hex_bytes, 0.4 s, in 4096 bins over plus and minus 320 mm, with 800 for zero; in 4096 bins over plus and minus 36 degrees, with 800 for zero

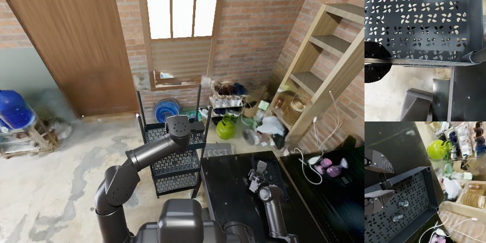R 551 1115 570, 40 65 64, 87 -7 -48, 32. L -13 742 500, -1 100 7, 20 7 -98, 4. Camera 1943, 2 73 69, 100 -2 0

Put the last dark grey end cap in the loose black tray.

809A6086164F746A78FFF800800800800800800FFF
